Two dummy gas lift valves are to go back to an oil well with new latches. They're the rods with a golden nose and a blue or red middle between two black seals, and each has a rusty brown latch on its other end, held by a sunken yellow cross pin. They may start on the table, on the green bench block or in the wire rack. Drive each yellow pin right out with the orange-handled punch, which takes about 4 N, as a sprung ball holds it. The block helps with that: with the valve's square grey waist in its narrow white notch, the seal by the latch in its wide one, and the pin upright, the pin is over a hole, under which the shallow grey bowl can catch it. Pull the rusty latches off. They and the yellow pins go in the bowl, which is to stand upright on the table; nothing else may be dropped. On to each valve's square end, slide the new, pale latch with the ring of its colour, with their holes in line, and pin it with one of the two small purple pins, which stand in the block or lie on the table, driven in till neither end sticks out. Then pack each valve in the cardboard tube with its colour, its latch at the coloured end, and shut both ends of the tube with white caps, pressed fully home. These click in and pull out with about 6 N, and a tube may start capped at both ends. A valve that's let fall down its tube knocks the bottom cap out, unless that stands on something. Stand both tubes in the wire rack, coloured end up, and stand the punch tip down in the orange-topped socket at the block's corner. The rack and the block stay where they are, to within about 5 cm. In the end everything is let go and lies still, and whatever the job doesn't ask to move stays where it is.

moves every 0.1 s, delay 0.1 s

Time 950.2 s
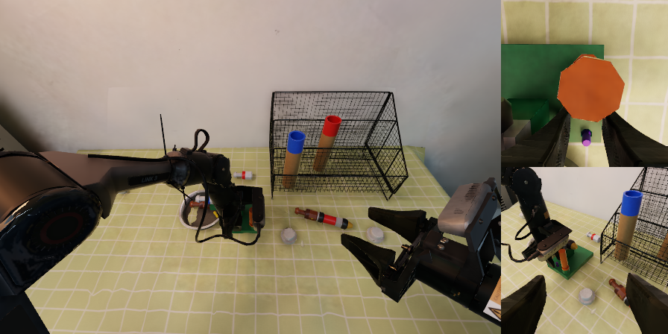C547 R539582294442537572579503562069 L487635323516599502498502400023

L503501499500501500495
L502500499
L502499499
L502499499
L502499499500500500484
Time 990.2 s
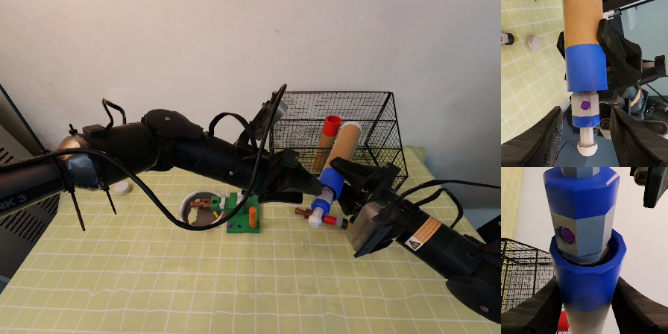C547 R533575318442500582499400500040 L519572303588547493543416466039

L446524545536511527508
L443534550532511530508
L442542551527511531505
L440545549520511531506
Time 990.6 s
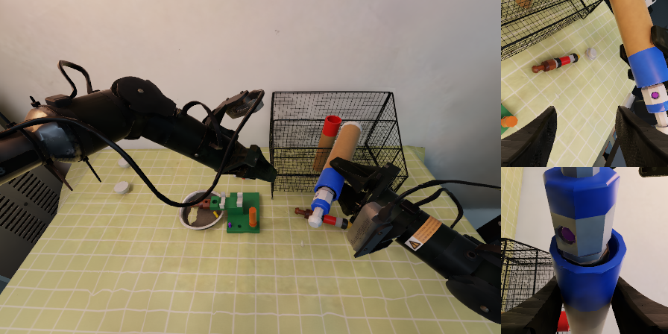C547 R533575318442500582499400500040 L502579318572569506555449434049

L439546546517512531500
L438545542513512531506
L436545540510512531500
L434544537507513531505
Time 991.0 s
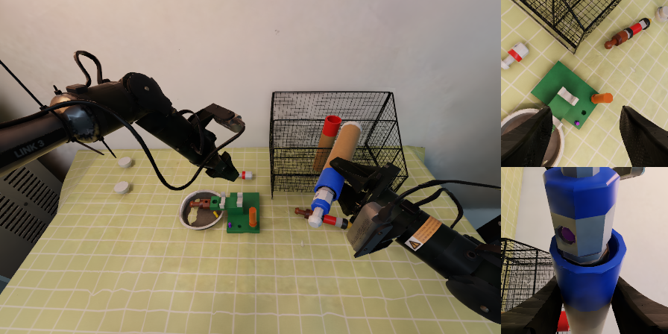C547 R533575318442500582499400500040 L482593334547587513557482420057

L431543535505513530500
L429541530502514530505
L427539527500514530500
L425537524498515530500
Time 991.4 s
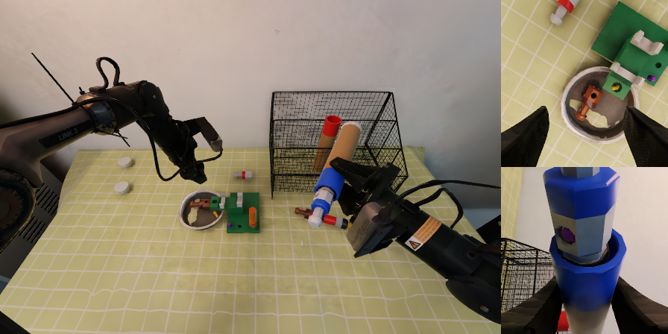C547 R533575318442500582499400500040 L460606345518597513547504412063

L423535522496515529500
L421531519494516529500
L419529517492516529500
L418523514491517529500
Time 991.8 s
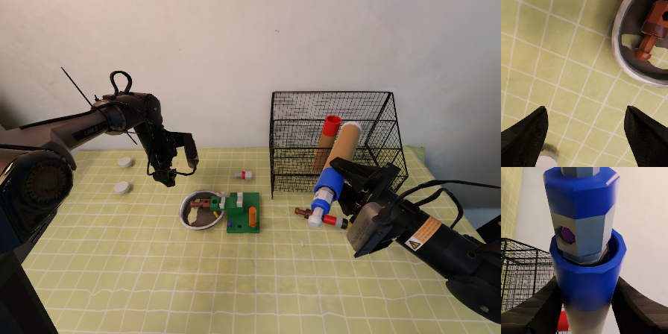C547 R533575318442500582499400500040 L435618353489599509529512405064

L417519511490517528500
L425513508489515525500
L434508506490513522500
L451504503492510517500
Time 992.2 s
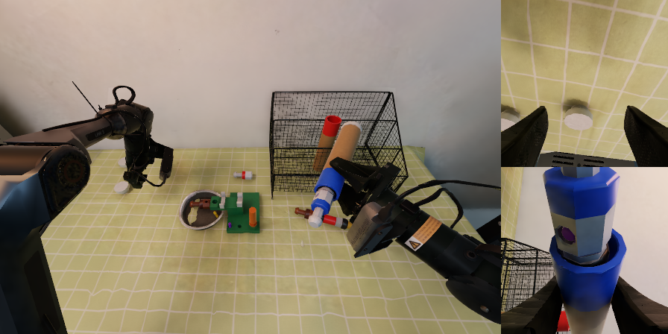C547 R533575318442500582499400500040 L409624357462592503509507401064

L464502502493508513500
L480501501496505508500
L490501500498503504500
L496501500499502502500
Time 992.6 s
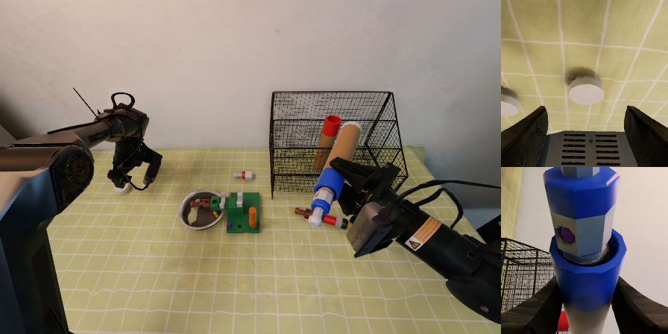C547 R533575318442500582499400500040 L399624359451587501501502400064

L497501499
L498501499
L498501500
L498501499
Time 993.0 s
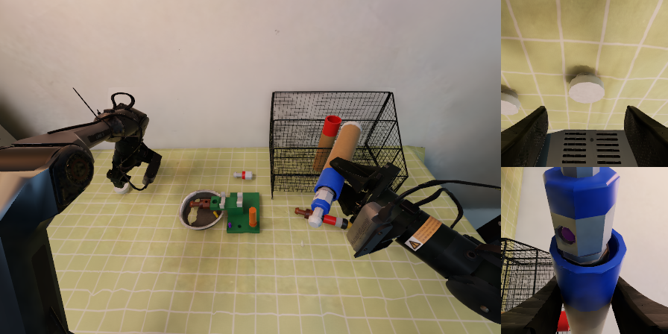C547 R533575318442500582499400500040 L398624359450587501500502400064

L499502499
L499502499
hold
hold
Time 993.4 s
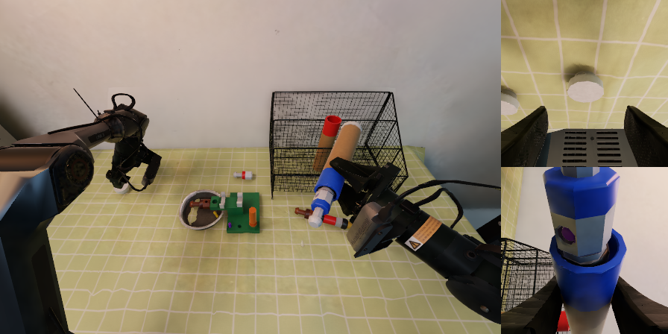C547 R533575318442500582499400500040 L398624358450586501500501400064

hold
hold
L494511500
L488522501
L484529501
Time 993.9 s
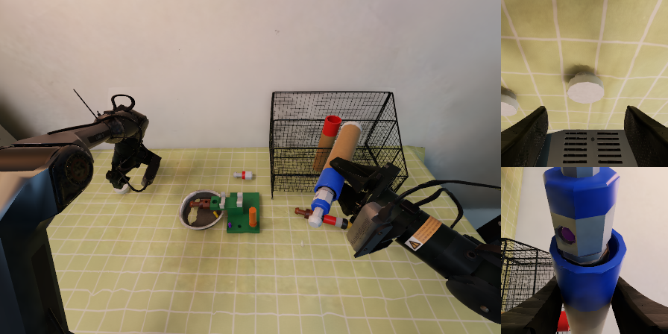C547 R533575318442500582499400500040 L397625358450587501499501400064

L483530501
L487524501
L490517500
L495510500501499500486
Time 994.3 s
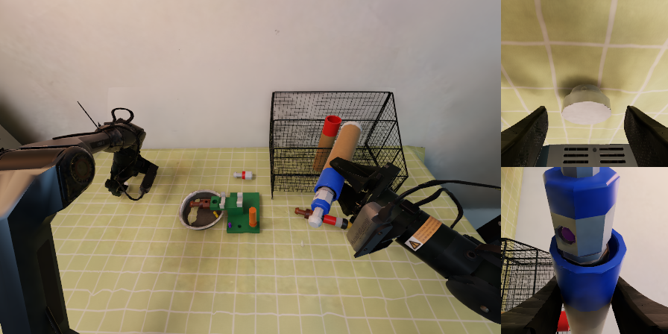C547 R533575318442500582499400500040 L392634358450587501498501400064

L498505501501499500486
L500502501500499500492
hold
hold
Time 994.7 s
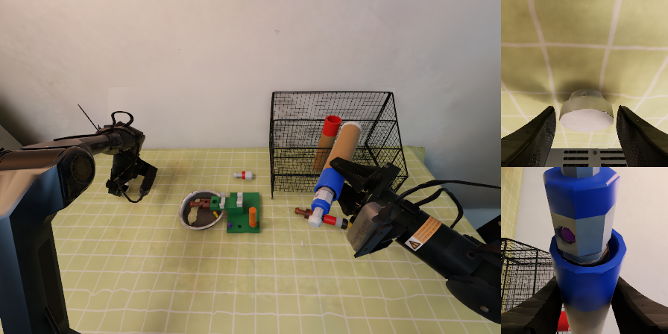C547 R533575318442500582499400500040 L391636358450587502498501400050

hold
L501499501501499500460
L501499500501499500460
L501499500500499500460
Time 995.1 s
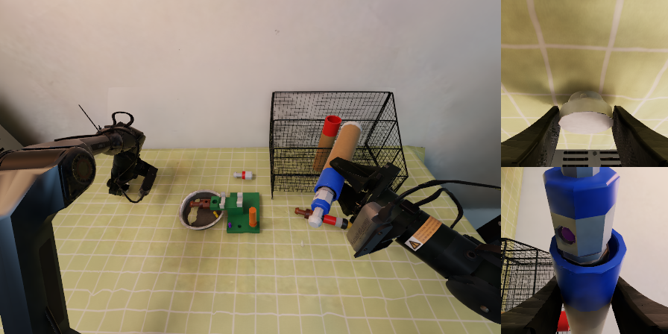C547 R533575318442500582499400500040 L391636359450587501499501400042

L500499500500499500460
L500499500500500500460
hold
hold
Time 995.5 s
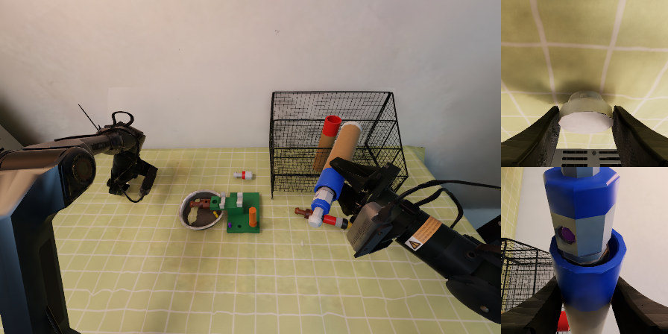C547 R533575318442500582499400500040 L391636359450587501499501400042

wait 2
L504486501501500500490
L508472502502500499490
L529467508511499495490
L551466516520498491490
L571470517526496486490
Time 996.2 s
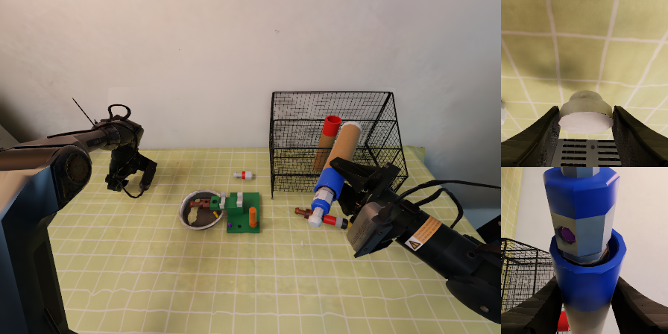C547 R533575318442500582499400500040 L395630359451587505501506400042

L581475514529494482490
L584476506528492479490
L584476500527491477490
L584476491525490473490
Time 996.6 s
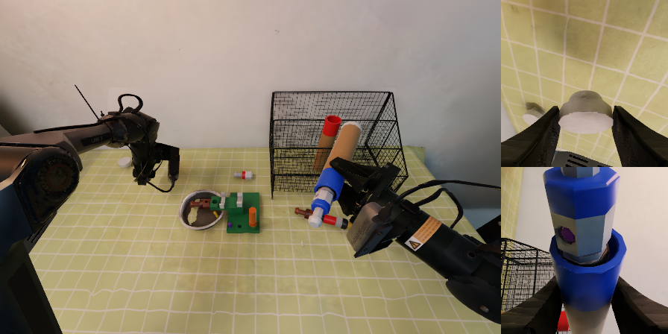C547 R533575318442500582499400500040 L420622362466590527511532406042

L583477485523490471490
L581478477520489468490
L580479472518488466490
L577481464516487463490
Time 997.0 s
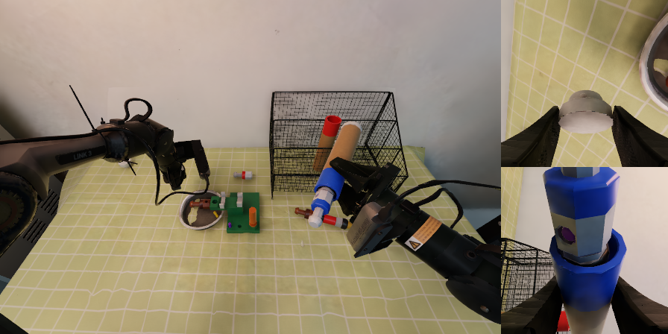C547 R533575318442500582499400500040 L446615355489589545533546418042

L574482459513486461490
L569482453510485457490
L566481449507484455490
L559481446503484452490
